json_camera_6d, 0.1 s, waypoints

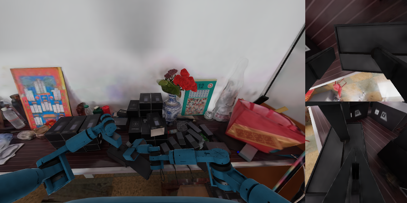R -191 345 753, -68 31 66, 50 -46 73, 1. L -285 332 771, -7 80 60, 87 34 -35, 72. Base. Camera 776, 0 -85 -53
{"right": {"position": [-0.191, 0.345, 0.753], "rotation": [-0.531, -0.833, -0.159, 0.504, -0.461, 0.731], "gripper": 0.001}, "left": {"position": [-0.285, 0.332, 0.771], "rotation": [0.485, -0.500, 0.718, 0.872, 0.340, -0.352], "gripper": 0.072}, "base": [0.000, 0.000, 0.000]}

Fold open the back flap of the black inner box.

{"right": {"position": [-0.191, 0.346, 0.753], "rotation": [-0.537, -0.829, -0.157, 0.504, -0.464, 0.729], "gripper": 0.001}, "left": {"position": [-0.285, 0.330, 0.770], "rotation": [0.486, -0.461, 0.742, 0.869, 0.347, -0.353], "gripper": 0.072}, "base": [0.000, 0.000, 0.000]}
